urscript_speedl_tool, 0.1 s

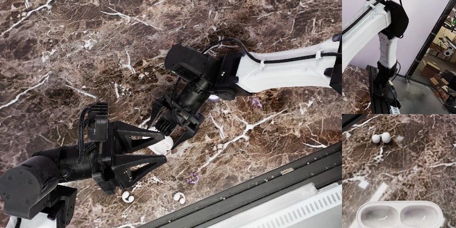R -23 723 87, -58 44 -68, -77 -3 64, 68. L -23 484 39, 98 -12 16, 8 -49 -87, 40. Camera 753, 0 98 19, 100 0 0

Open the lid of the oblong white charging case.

speedl(in_tool([0.000, 0.000, 0.000, 0.00, 0.00, 0.00]), a=5) # right
rq_move(83) # right
speedl(in_tool([0.000, 0.000, 0.000, 0.00, 0.00, 0.00]), a=5) # left
rq_move(146) # left
